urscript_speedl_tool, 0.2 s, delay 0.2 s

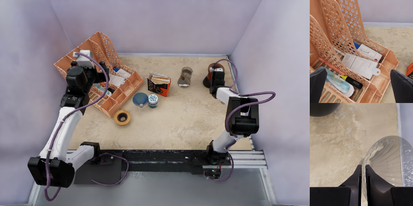R 412 874 568, 46 68 58, 88 -46 -16, 5. L -267 638 544, 8 20 98, 100 -7 -7, 91. Camera 955, 1 87 49, 100 -1 0

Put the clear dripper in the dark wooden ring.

speedl(in_tool([0.060, 0.049, -0.083, 0.01, -0.03, -0.02]), a=5) # right
rq_move(255) # right
speedl(in_tool([-0.084, -0.048, -0.070, 0.20, -0.28, -0.11]), a=5) # left
rq_move(0) # left
